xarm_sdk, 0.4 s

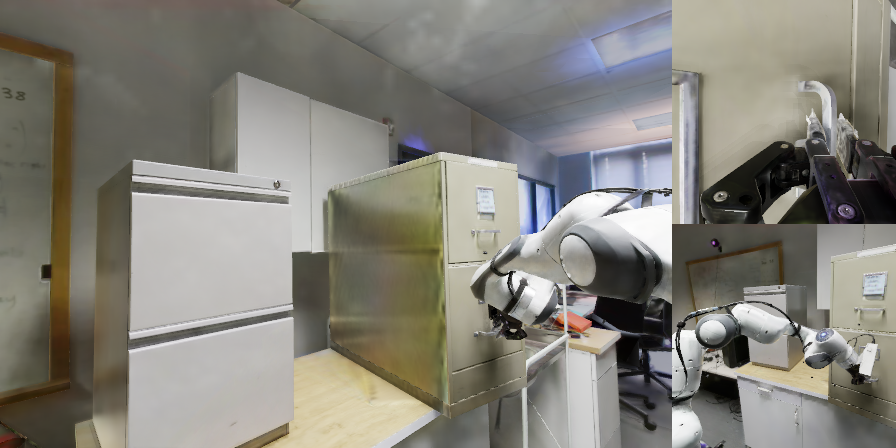R 500 585 220, 38 60 -70, -8 -74 -67, 12. Camera -516 56 522, 60 80 4, 80 -60 -2
arm.set_servo_cartesian([500.1, 585.4, 220.0, -136.4, -13.5, -19.0])
arm.set_gripper_position(128)

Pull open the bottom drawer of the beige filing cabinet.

arm.set_servo_cartesian([493.5, 530.6, 219.9, -136.4, -13.5, -18.9])
arm.set_gripper_position(0)
